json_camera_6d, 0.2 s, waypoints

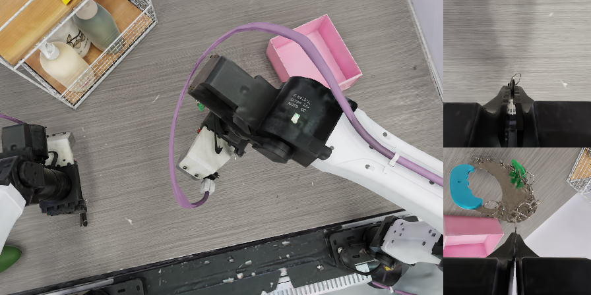R 13 -82 572, -33 -11 94, -77 -55 -33, 2. L -306 126 705, 1 19 98, 98 -21 3, 4. Camera 764, 0 -18 -98
{"right": {"position": [0.013, -0.082, 0.572], "rotation": [-0.550, 0.830, -0.099, -0.767, -0.548, -0.333], "gripper": 0.002}, "left": {"position": [-0.306, 0.126, 0.705], "rotation": [-0.215, -0.958, 0.190, 0.977, -0.212, 0.034], "gripper": 0.004}}

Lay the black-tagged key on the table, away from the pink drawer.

{"right": {"position": [0.013, -0.082, 0.572], "rotation": [-0.549, 0.830, -0.099, -0.768, -0.548, -0.331], "gripper": 0.000}, "left": {"position": [-0.305, 0.126, 0.705], "rotation": [-0.215, -0.958, 0.190, 0.977, -0.212, 0.034], "gripper": 0.000}}
